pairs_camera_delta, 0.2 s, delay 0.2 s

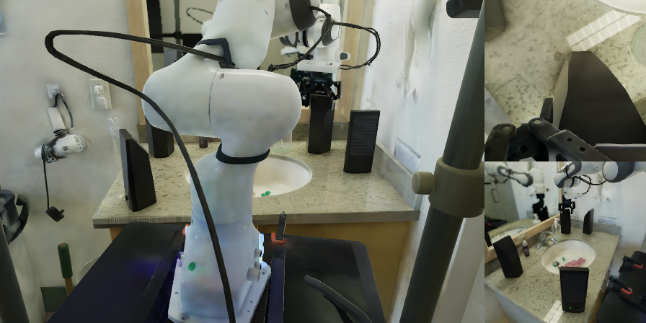R 276 -191 1315, -1 92 39, -88 -19 43, 87. Camera 526, 0 -91 -40

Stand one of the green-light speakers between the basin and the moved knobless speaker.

position x=+0 y=+0 z=+0 grip=-40
